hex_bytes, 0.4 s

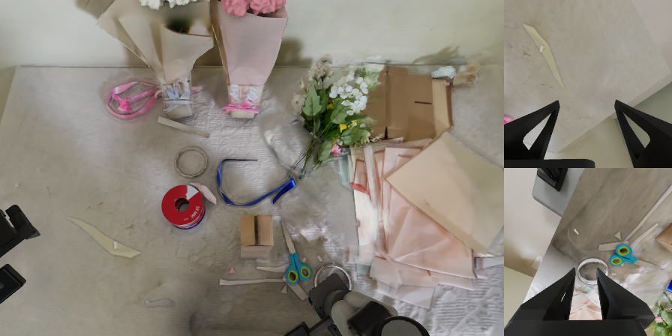R 170 692 -30, -1 100 -2, -56 1 83, 35. L -427 627 73, -1 100 0, -72 -1 -69, 88. Camera 764, 3 93 36, 100 -3 0

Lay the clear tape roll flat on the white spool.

5FC71E8C07FB7FC8009E2800800800800800800013
